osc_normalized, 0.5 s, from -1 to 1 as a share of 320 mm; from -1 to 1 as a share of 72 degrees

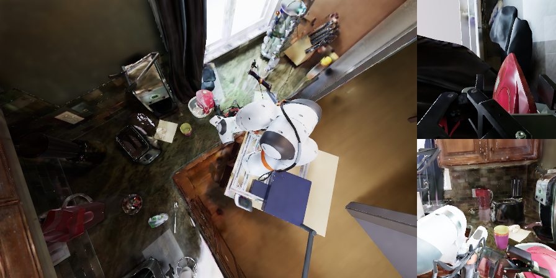R 432 -291 101, 59 -78 -19, -11 15 -98, 65. Camera 286 182 988, 8 -21 -97, -92 -38 0

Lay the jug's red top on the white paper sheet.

[0.001, 0.001, 0.000, 0.000, 0.000, 0.000, -0.48]
